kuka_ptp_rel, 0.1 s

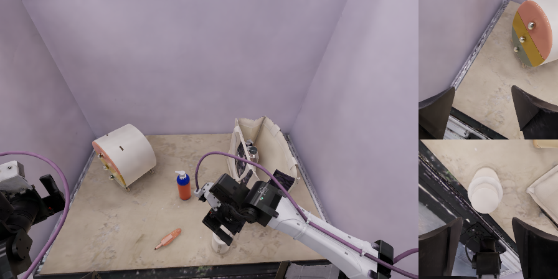R joints 52 72 74 -70 1 0, 148 -117 197, 23 28 -93, 79 -62 1, 75. L joints 30 42 71 -54 2 1, 190 409 329, 80 43 -43, 47 -88 0, 87. Camera -86 -33 839, 70 -5 -71, -5 -100 2

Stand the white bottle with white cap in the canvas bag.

R: PTP_REL {A1 0.34, A2 0.27, A3 -2.59, A4 2.73, A5 0.12, A6 0.28}
R: GRIP(76.3)
